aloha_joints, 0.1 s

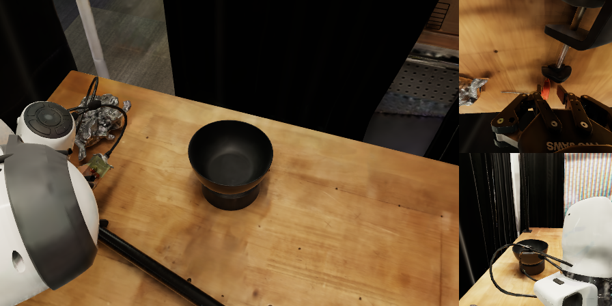R joints 35 13 13 -134 51 161 -87, 383 433 24, 2 44 -90, -100 7 1, 34. Camera 62 -139 834, 56 23 -79, 38 -92 0
[0.611, 0.231, 0.218, -2.346, 0.892, 2.811, -1.512, 0.43]

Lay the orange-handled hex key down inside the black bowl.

[0.613, 0.261, 0.225, -2.324, 0.905, 2.828, -1.523, 0.38]
